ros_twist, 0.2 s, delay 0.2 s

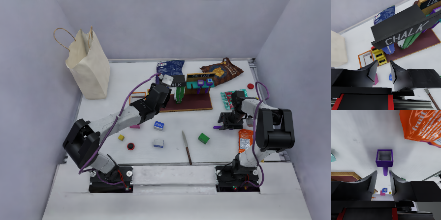R 256 -271 22, 3 4 -100, -100 -1 -3, 39. L 347 70 184, 85 -16 -50, -29 -94 -19, 39. Camera -171 40 954, 49 0 -87, -1 -100 0

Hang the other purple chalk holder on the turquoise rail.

right_twist: {linear: {x: 0.000, y: -0.002, z: 0.000}, angular: {x: 0.00, y: 0.00, z: 0.00}}
right_gripper: {position: 0.038}
left_twist: {linear: {x: 0.000, y: 0.000, z: 0.000}, angular: {x: 0.00, y: 0.00, z: 0.00}}
left_gripper: {position: 0.039}
